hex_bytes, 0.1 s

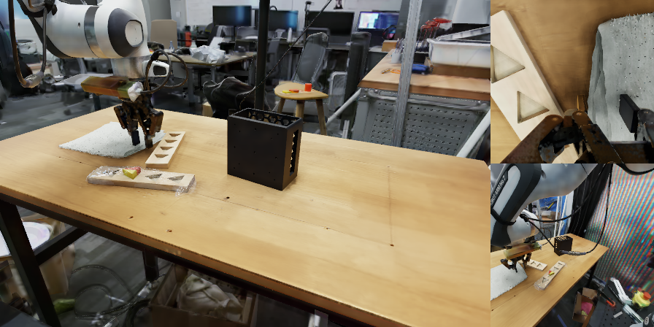R -262 306 752, 0 100 0, -91 0 41, 39. Camera 323, 1 43 90, 100 -2 0

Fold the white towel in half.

7FF80181B8008008008BC
